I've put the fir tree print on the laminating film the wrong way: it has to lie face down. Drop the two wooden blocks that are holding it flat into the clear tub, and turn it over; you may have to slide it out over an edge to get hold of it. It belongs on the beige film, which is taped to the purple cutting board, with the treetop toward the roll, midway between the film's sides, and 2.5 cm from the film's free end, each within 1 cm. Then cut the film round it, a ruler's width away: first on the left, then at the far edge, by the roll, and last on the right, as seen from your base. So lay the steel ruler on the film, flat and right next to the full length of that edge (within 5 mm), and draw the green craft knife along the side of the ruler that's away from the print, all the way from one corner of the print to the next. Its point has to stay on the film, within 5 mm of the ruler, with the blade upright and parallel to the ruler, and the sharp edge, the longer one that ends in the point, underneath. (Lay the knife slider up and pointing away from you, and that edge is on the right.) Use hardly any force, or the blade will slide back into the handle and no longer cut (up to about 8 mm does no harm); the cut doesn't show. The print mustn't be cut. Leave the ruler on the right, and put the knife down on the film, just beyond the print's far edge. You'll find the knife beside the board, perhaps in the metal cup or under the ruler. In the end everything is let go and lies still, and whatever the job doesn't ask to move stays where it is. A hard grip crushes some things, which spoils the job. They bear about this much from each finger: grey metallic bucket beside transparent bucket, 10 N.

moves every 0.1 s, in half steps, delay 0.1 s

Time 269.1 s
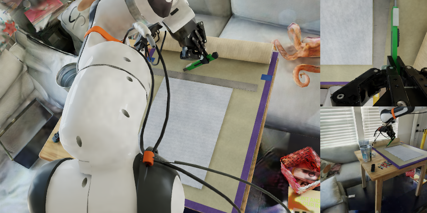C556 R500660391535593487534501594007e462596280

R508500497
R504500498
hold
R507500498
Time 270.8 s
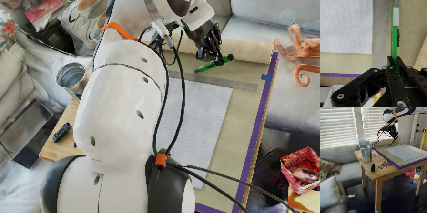C556 R509661388533593483534504594007e466597281

R513498498
R507498498
hold
hold
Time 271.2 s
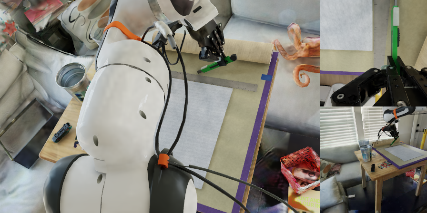C556 R511661387533593482535505594007e466598281

R507498498499500502493
R513498498
R517500496
R520500496
R521500494499500502493
R520500496
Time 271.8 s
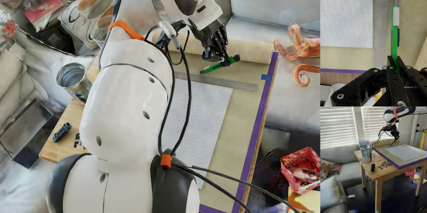C556 R513661386533593482535506594007e467598281

R520500496
R520498496499500502493
R518498494
R520500496
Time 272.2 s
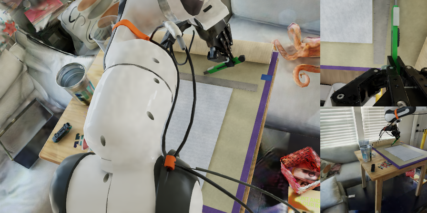C556 R516661386532593481534507594007e468599281

R518500494499500502493
R520500496
R520500496497500503493
R520500496
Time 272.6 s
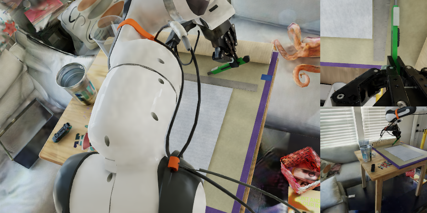C556 R519661384532593480534508594007e469599282

R514498499
R508498499
hold
hold
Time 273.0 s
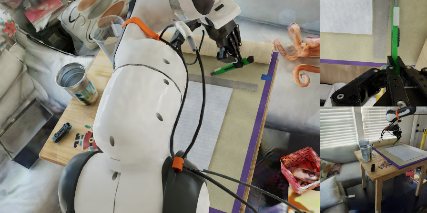C556 R521661384531593479534509593007e470600282

hold
R506498500
R510498498
R517498496
R520498496499500502493
R520500496
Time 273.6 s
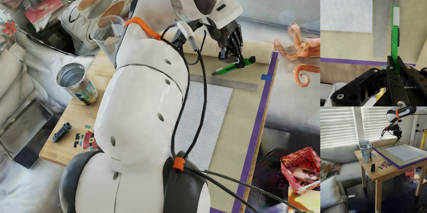C556 R523661383531593479534510593007e471600282

R520500496
R520500496
R520500496
R520500496499500502493
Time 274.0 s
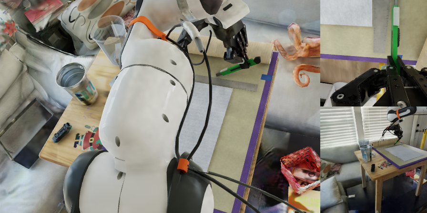C556 R525662383530593478534511593007e472601282

R520500496
R520500496
R520500496
R520500496499500502493
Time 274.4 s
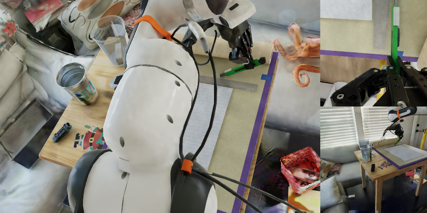C556 R529662382530593478534511593007e473601282

R518500494
R514500496
R508500499
hold
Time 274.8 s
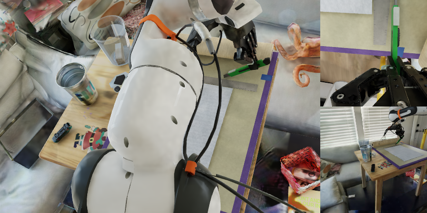C556 R531662381529593477534512593007e474602282

hold
hold
R506500500
R513500498499500502493
R517500496
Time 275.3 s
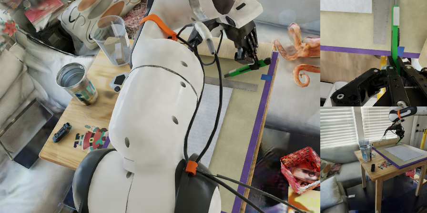C556 R531662381529593477534512593007e474602283

R521500494
R521500494
R521500494
R518500494500502503493
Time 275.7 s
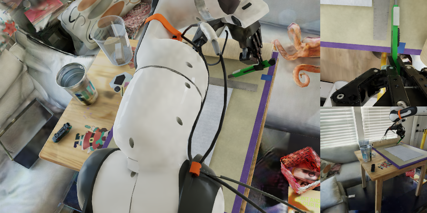C556 R534662380529593476534513593007e476603283

R518500494
R520500496
R520500496
R520500496
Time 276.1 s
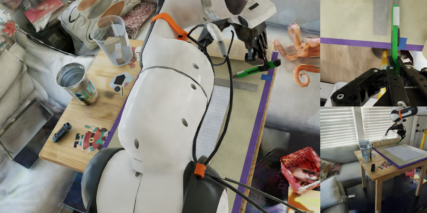C556 R537662379527593476535514593007e477604283

R518500494499500502493
R518500494
R520500496
R515500498
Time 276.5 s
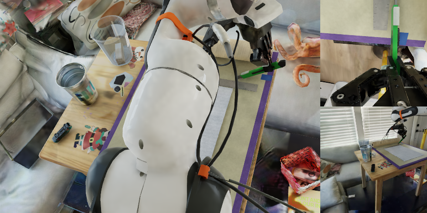C556 R540662378527593476534514593007e478604283

R513494498
R510490498
R510484498
R507484498
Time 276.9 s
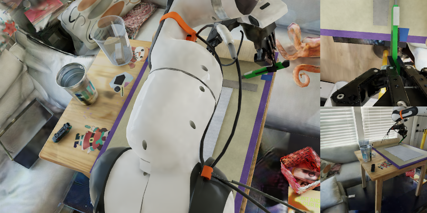C556 R542662377527593475534515593007e479605283

R506480500
R503480500
R502478501
R502476501
